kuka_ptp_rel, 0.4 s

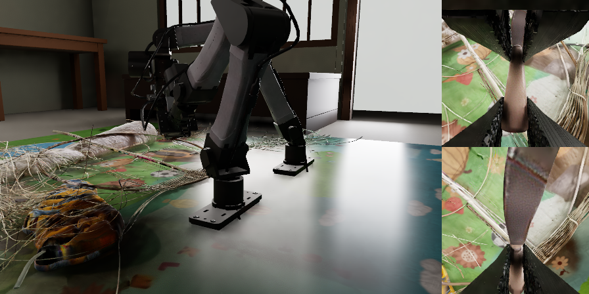R joints 34 117 108 -81 8 74, 336 -9 137, 8 -11 -99, -65 -76 3, 16. L joints -27 65 26 7 8 5, 288 30 116, 66 -52 -54, -61 -79 1, 25. Camera -342 826 277, 50 -85 -19, -86 -51 0

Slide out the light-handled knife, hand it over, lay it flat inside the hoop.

R: PTP_REL {A1 0.00, A2 0.14, A3 0.20, A4 0.53, A5 -0.16, A6 0.69}
R: GRIP(41.0)
L: PTP_REL {A1 0.00, A2 0.00, A3 0.00, A4 0.00, A5 -0.05, A6 -0.20}
L: GRIP(0.0)
